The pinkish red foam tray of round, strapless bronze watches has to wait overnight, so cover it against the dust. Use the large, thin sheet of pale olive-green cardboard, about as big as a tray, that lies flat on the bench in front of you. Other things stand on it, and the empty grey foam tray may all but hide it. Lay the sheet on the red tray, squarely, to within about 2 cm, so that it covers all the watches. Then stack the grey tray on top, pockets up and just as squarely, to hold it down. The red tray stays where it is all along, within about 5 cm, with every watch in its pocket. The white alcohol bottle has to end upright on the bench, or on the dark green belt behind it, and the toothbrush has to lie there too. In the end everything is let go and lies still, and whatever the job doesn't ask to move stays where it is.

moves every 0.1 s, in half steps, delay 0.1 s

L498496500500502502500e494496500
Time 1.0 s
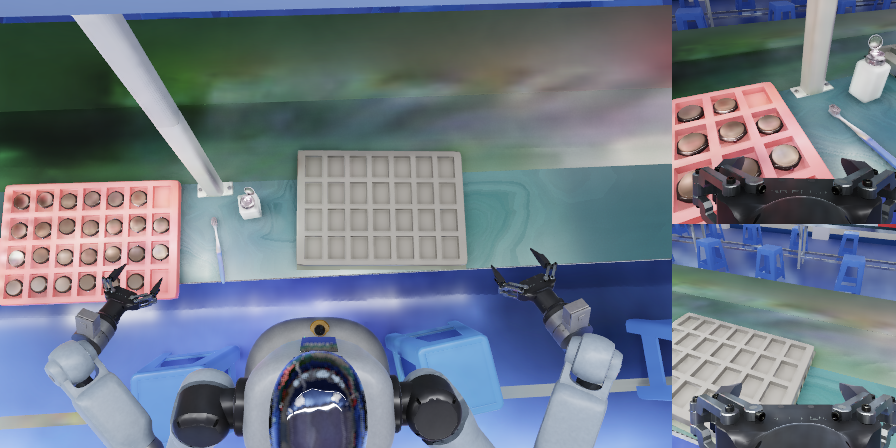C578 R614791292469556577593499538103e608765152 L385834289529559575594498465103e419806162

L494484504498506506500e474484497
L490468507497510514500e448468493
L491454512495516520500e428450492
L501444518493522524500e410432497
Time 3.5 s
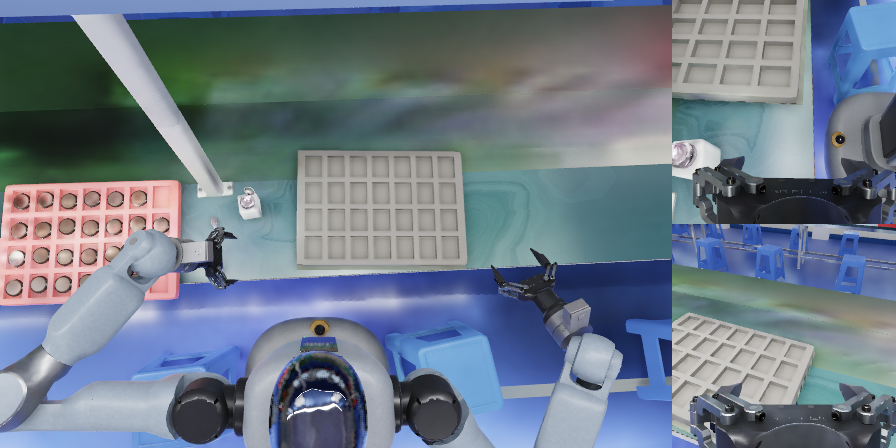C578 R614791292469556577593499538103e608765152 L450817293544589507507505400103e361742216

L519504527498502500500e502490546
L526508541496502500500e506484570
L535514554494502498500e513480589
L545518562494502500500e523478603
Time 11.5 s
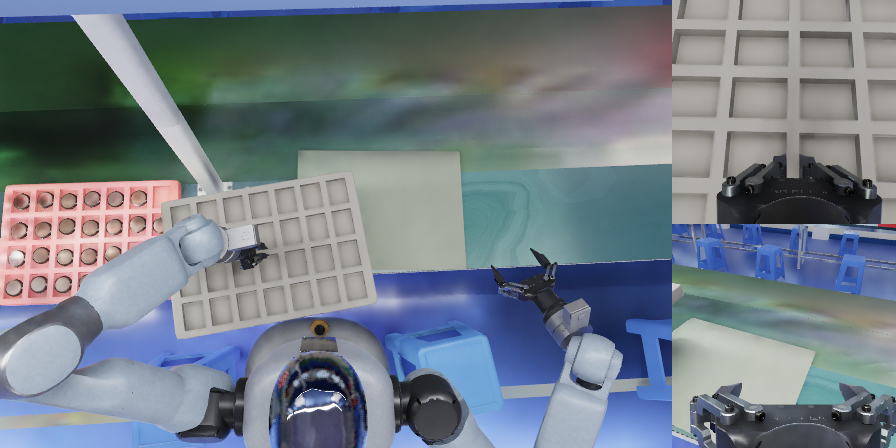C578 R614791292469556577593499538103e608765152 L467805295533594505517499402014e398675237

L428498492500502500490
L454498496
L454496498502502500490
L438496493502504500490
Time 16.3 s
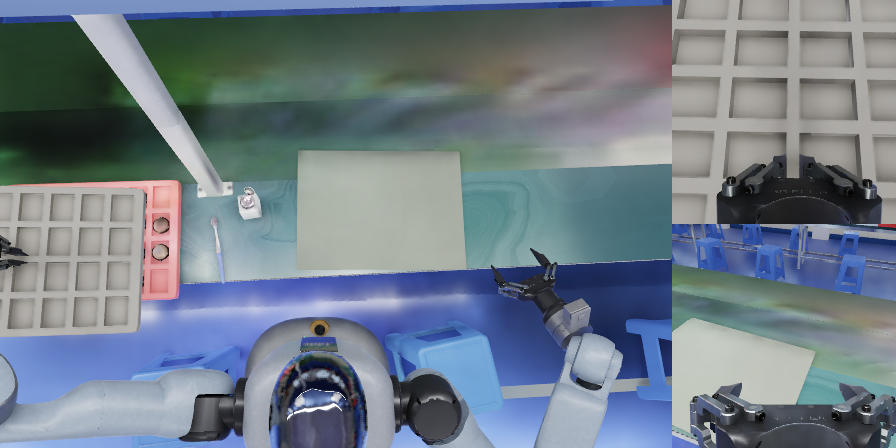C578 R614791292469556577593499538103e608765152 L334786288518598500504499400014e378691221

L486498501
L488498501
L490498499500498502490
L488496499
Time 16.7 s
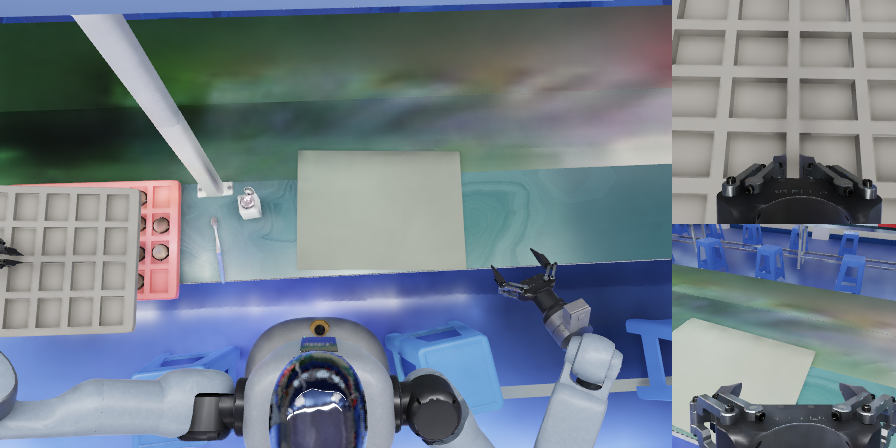C578 R614791292469556577593499538103e608765152 L332786288517598500504500400014e377692222

L490496499
L494498502
hold
hold
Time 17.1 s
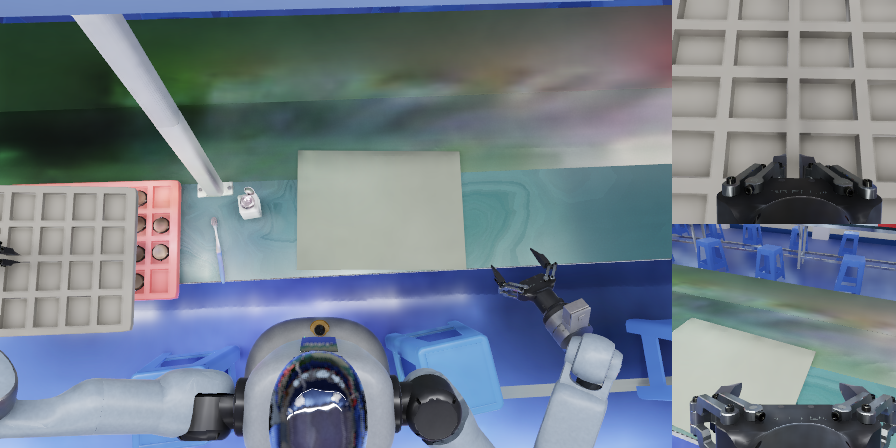C578 R614791292469556577593499538103e609765152 L330785288517599500504499400014e377692222

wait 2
R500502502e504498502
R502506508498498502500e515492511
R501514518496494506500e531484524
R505522526491492510500e546478536
R506530534489490511500e556472549
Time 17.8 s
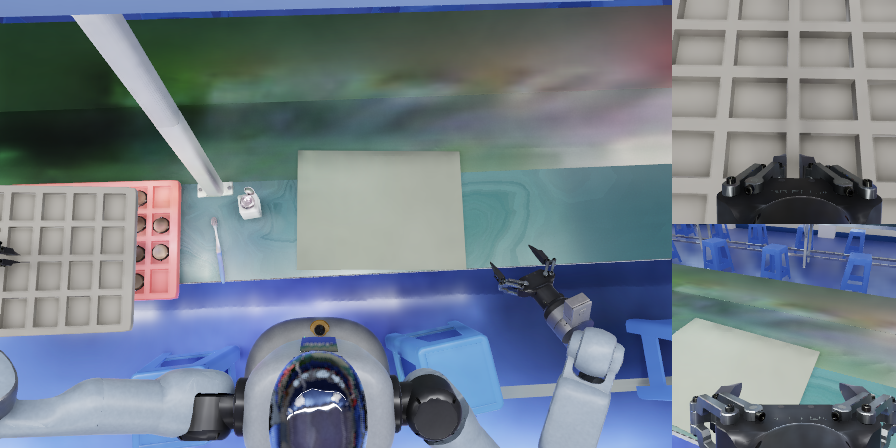C578 R614794295464557574591504542103e615762157 L330785288517599500505499400014e377692222

R510538543487490511500e563464561
R510548547483490511500e566458576
R509556553479488513500e569456592
R509562561479488513500e566454608
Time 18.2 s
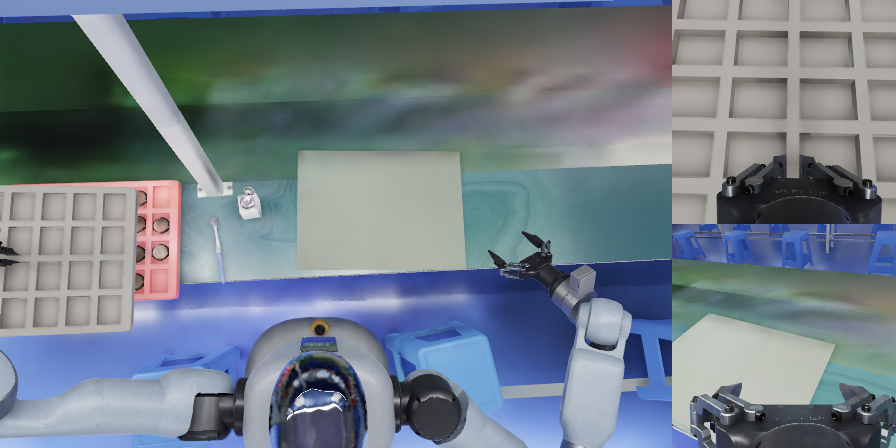C578 R614801304454560565587515548103e626755170 L330785288517599500505499400014e377692222

R513570565478490509500e560452619
R511578567474492507500e551452631
R508580571474492505500e541454644
R508584573476492501500e526458654
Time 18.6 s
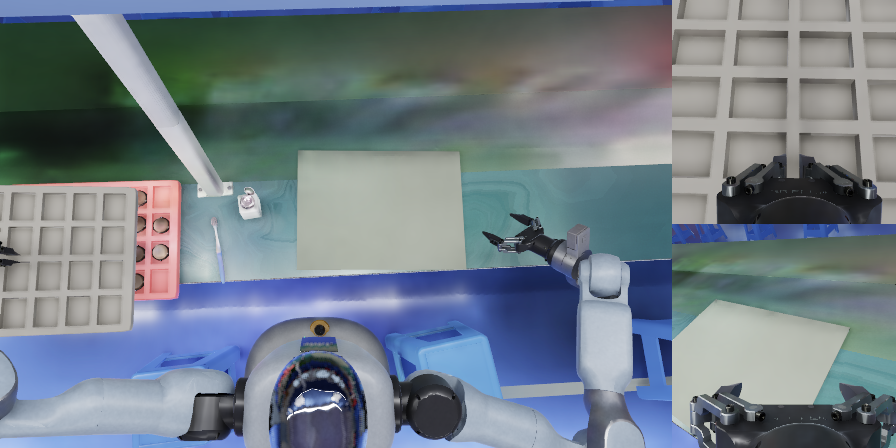C578 R614814318444566550581529551103e637746196 L330785288517599500505499400014e377692222

R508586577476492497500e512464659
R504584578476492493500e495472664
R500578584481492489500e479478663
R501566588485492485500e464482656
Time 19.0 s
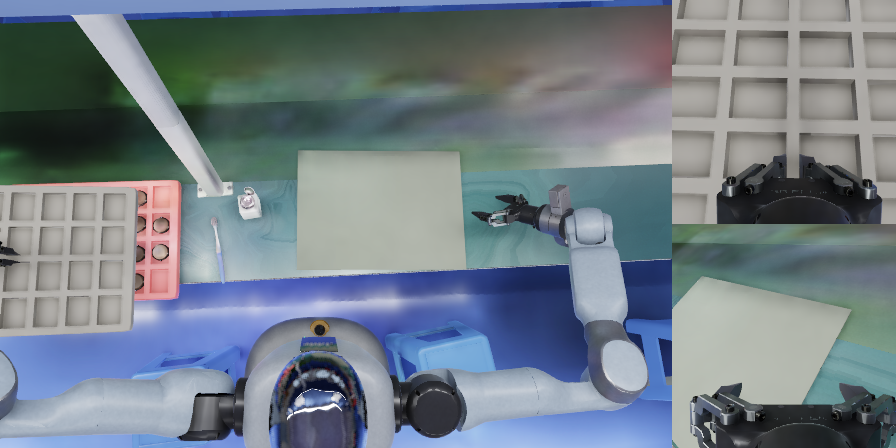C578 R612832336443575533578536552103e638739233 L330785288517599500505499400014e377692222

R491560590487492483500e450490652
R485554589491490482500e439498641
R477542593495490484500e429504628
R469534593499490484500e422508616
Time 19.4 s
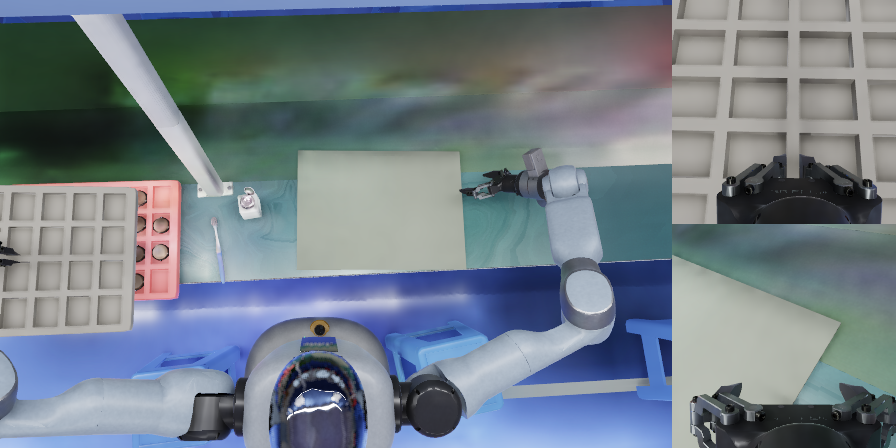C578 R607843356449583523577532555103e626737262 L330785288517599500505499400014e377692222

R463526588501488482500e421510600
R456518582503488484500e423514584
R452508576505488488500e428514570
R455506564505490490500e435514557
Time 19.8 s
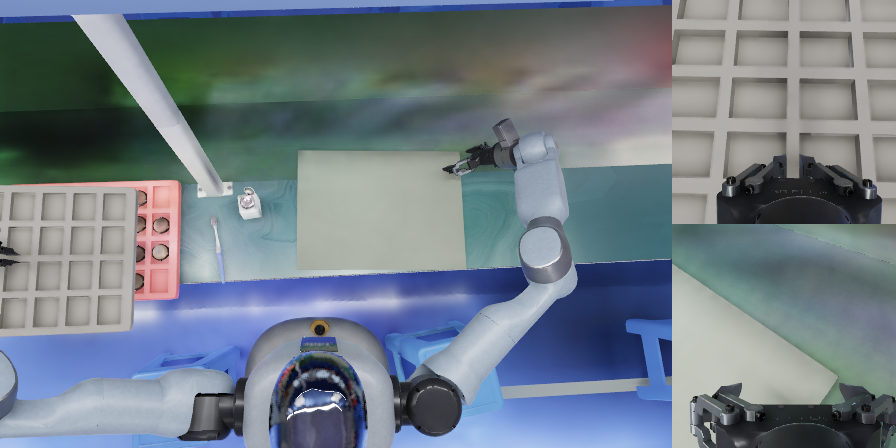C578 R596846373456587520574523563103e611739281 L330785288517599500505499400014e377692222

R461502554505492490500e448512541
R470502538504494492500e460508528
R483500523e477504515
R500500508e492504506
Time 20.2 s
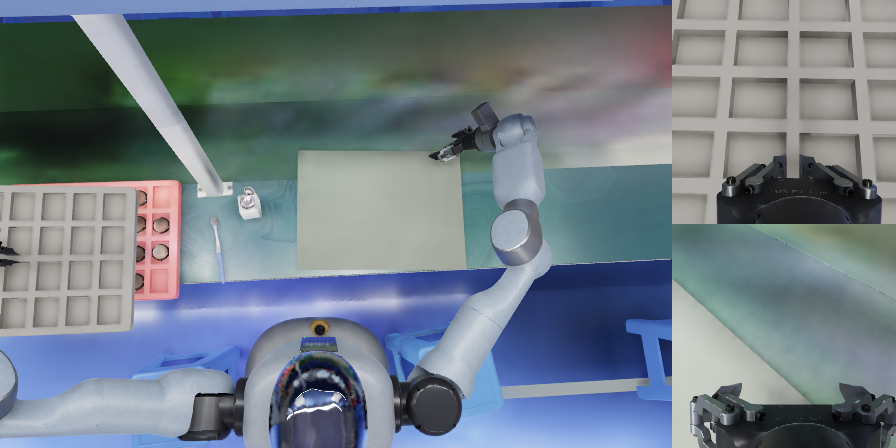C578 R589847381459589520572518567103e602741288 L330785288517599500505499400014e377692222

R504500502
hold
hold
hold
R500504500500498500460
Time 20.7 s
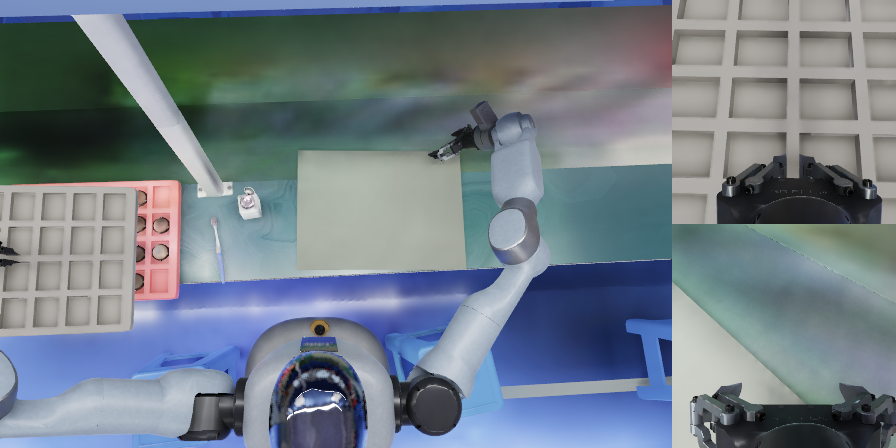C578 R589847381459589521572518567103e602741288 L330785288517599500505499400014e377692222

R500508500500498500460
R500510500500500500460
R500510500500500500467
R498510502502500500478
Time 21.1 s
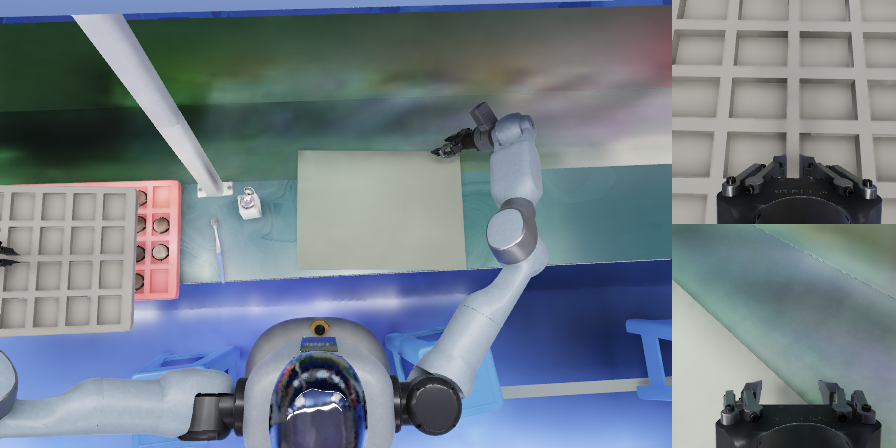C578 R590849381459589520572518567051e601743288 L330785288517599500505499400014e377692222

R498508502502500500489
R496508500
R498510500
R500510502
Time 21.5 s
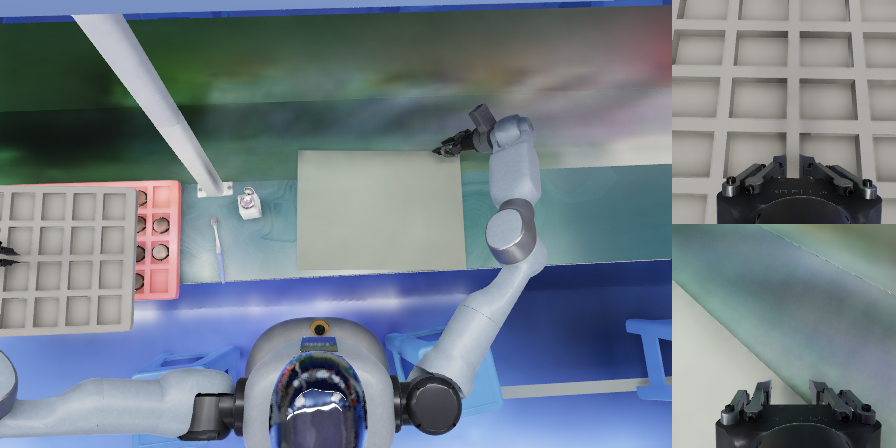C578 R589850381459589521572518567040e601743289 L330785288517599500505499400014e377692222

R498508502
R498508502
R498508502
R498510502
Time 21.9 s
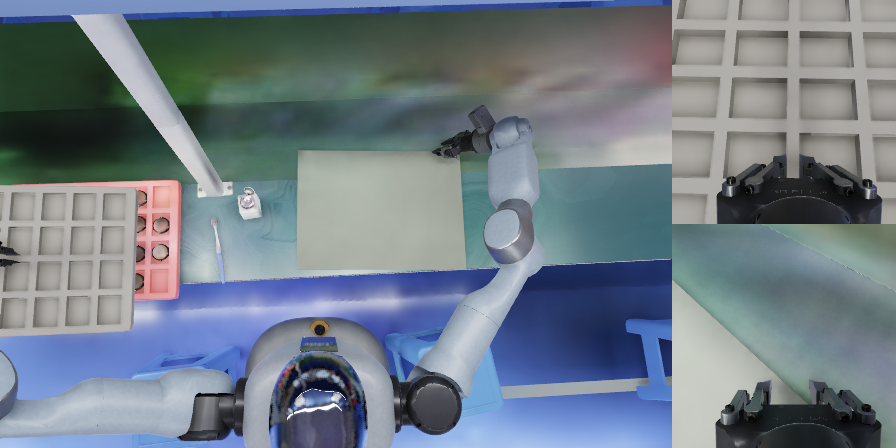C578 R589852381459589521572518567040e601745289 L330785288517599500505499400014e377692222

R498508502
R498508502
R498506502
R496508502
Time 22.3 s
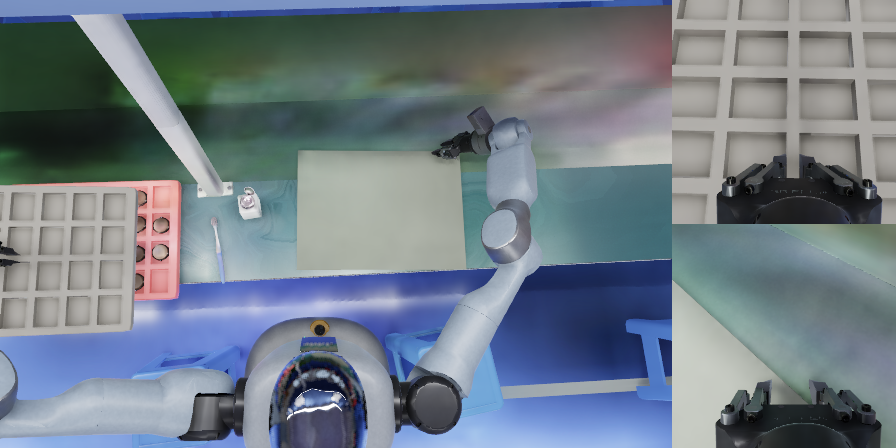C578 R590854381459589521572517567040e600747289 L330785288517599500505499400014e377692222

R496508502
R498510502
R500500500
R500500500
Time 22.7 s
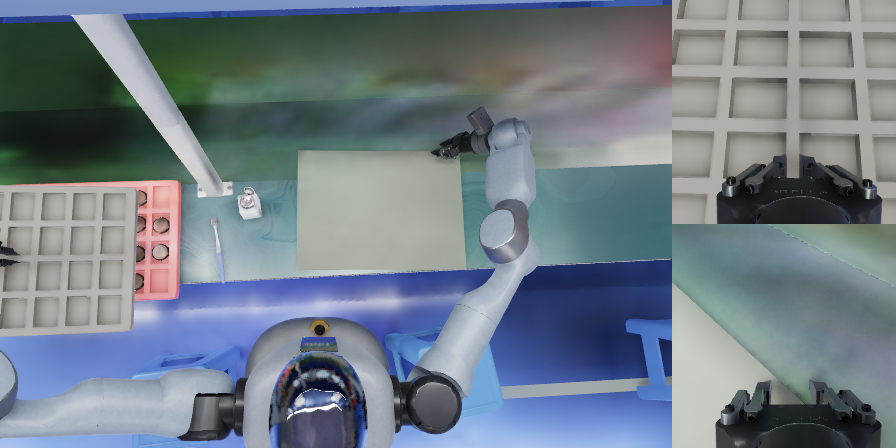C578 R589855382459589521572517567040e599748289 L330785288517599500505499400014e377692222

hold
hold
R501506490
R499510480
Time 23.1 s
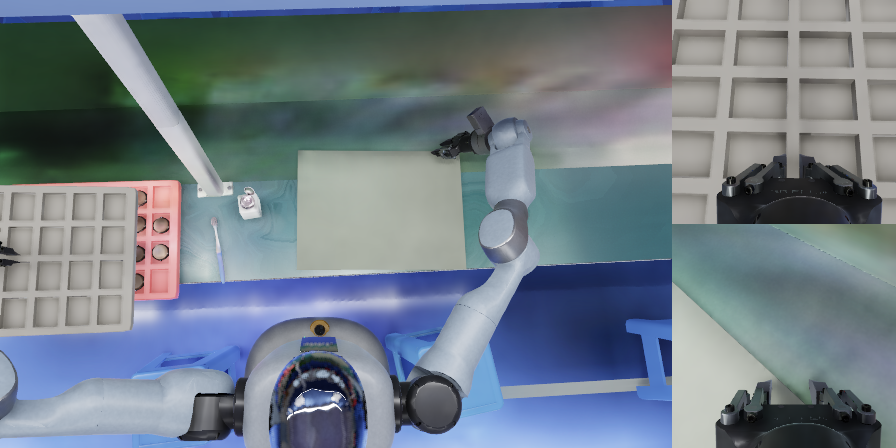C578 R590855381459589521572517567040e600747289 L330785288517599500505499400014e377692222

R498510470
R496508464
R494508460498500500500
R494508460498504500500
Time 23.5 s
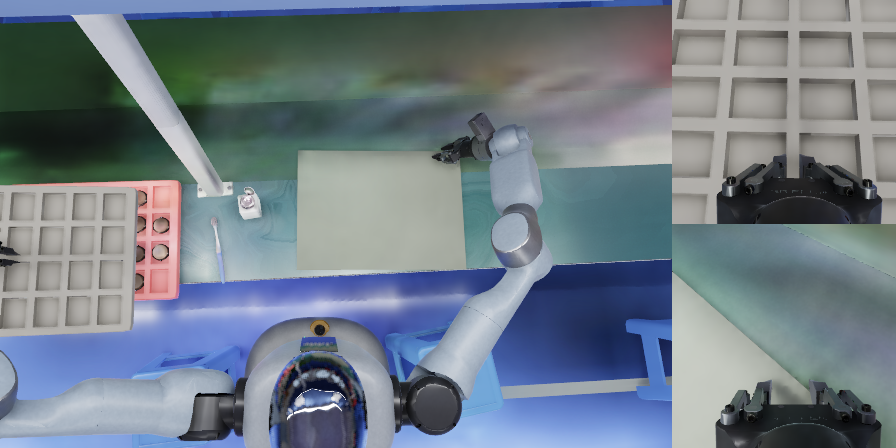C578 R590855378460589523573516567040e605743286 L330785288517599500505499400014e377692222

R492508460
R490508459496504502500
R492508460
R492508460498504502500
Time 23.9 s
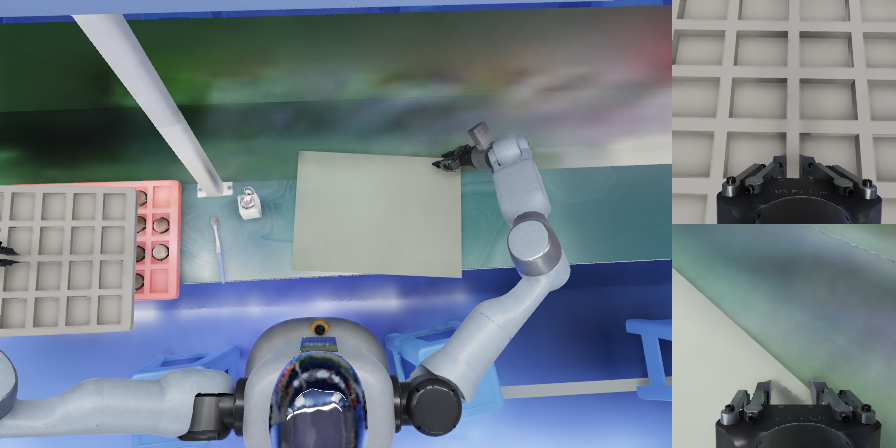C578 R590855372460589524575516564040e611738281 L330785288517599500505499400014e377692222

R494508464
R494508462496504500500
R494508460
R494508458498504500500
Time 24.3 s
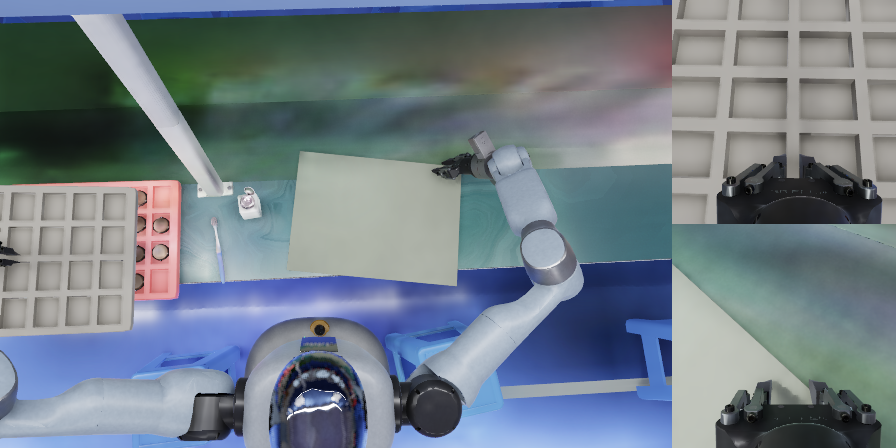C578 R589855366461589525577516561040e615735276 L330785288517599500505499400014e377692222

R496508462
R494508462496504502500
R494508462
R494508462498504500500
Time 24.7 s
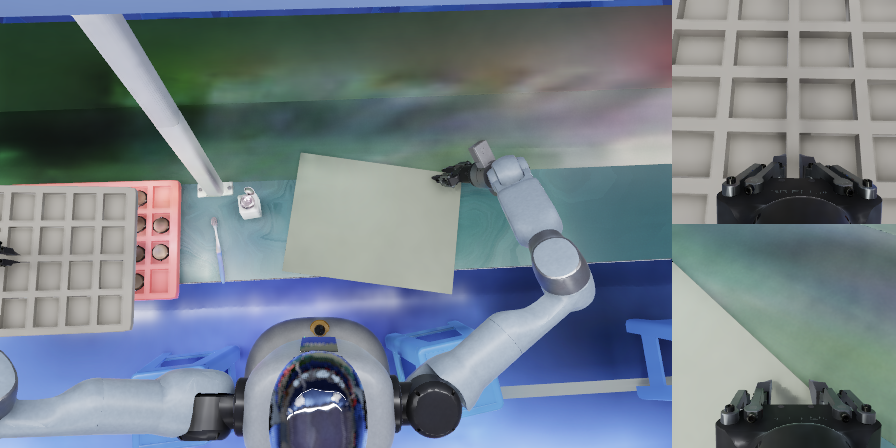C578 R589855361462588527579517559040e620733272 L330785288517599500505499400014e377692222

R496510462
R496510470496502502500
R495510472
R498510470496502500500
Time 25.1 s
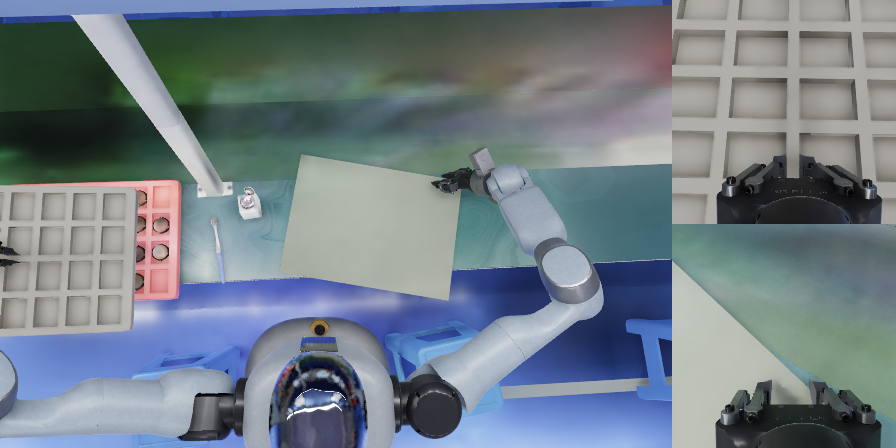C578 R589855356462588528581517556040e623731267 L330785288517599500505499400014e377692222

R498510468496504500500
R498510470
R497510472
R497510474496502500500
